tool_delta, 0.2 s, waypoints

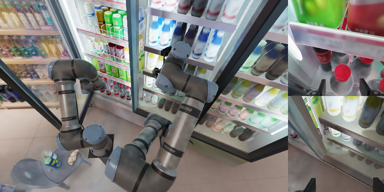R 137 562 604, -5 88 48, 100 3 6, 88. L -473 1042 1043, 11 76 64, 99 0 -17, 57. Camera 1666, 3 78 62, 100 -3 0

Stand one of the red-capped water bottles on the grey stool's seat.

L500500499500500500501
